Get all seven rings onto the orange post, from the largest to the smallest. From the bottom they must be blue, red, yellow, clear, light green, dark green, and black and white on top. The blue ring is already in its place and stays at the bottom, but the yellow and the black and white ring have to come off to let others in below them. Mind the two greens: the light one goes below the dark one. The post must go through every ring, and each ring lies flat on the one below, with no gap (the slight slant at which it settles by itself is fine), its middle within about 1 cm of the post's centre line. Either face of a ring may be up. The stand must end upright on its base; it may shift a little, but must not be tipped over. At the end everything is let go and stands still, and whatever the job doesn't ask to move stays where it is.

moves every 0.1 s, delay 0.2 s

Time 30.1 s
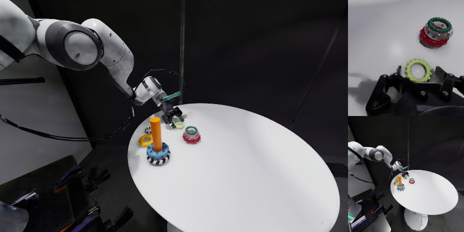C528 R508605410558570458441500419088e425496345

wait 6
R496483501
R493466503
R501452480
R509444454
R515449432
R519458423
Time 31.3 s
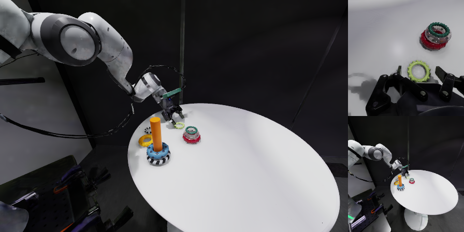C528 R508599411558571460442501418088e425492343

R514470433
R509478447
R501486468
R497490484
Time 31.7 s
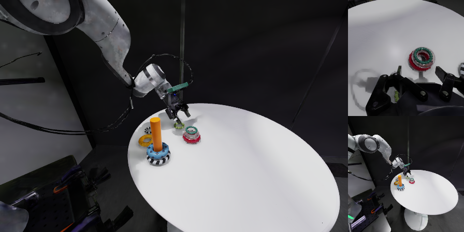C528 R516587392556572458440500420088e426477333

R497493493
R499493497
R501494498
R502495499
